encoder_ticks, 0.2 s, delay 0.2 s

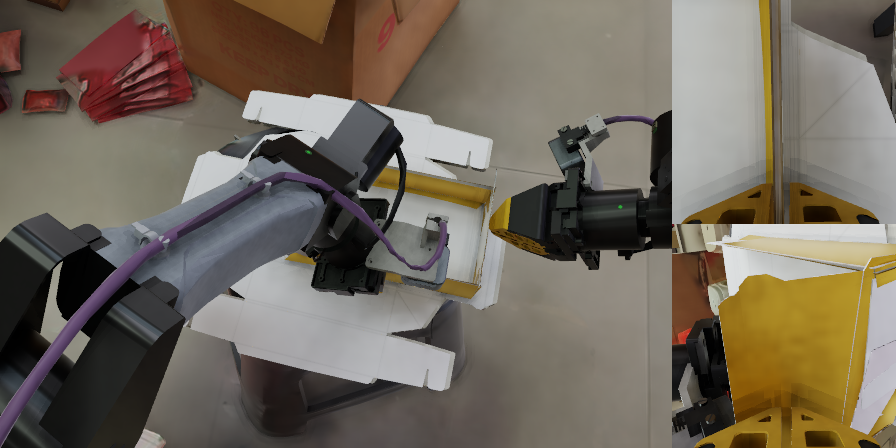R joints -8 113 73 -54 -57 -4, 353 -141 99, 8 84 -54, -8 -54 -84, 0. L joints -30 116 74 -39 22 65, 310 -20 25, -6 -40 -91, -99 12 2, 3. Camera 118 7 700, 34 4 -94, 10 -99 0
1956,3337,2881,1429,1398,2006,0,1707,3368,2891,1604,2300,2786,3

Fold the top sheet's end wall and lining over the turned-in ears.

1992,3328,2834,1552,1390,2097,0,1707,3368,2891,1604,2300,2786,0
